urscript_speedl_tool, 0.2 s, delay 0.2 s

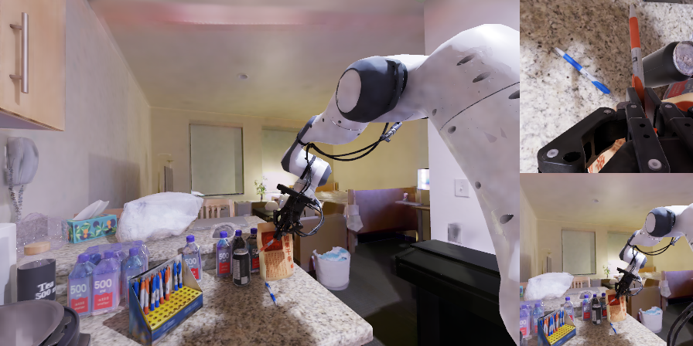R 62 235 740, -55 81 -22, -73 -34 59, 12. Camera 417, 0 -1 100, 100 2 0

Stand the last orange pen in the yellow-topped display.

speedl(in_tool([0.000, -0.003, 0.003, 0.01, 0.00, -0.01]), a=5)
rq_move(254)
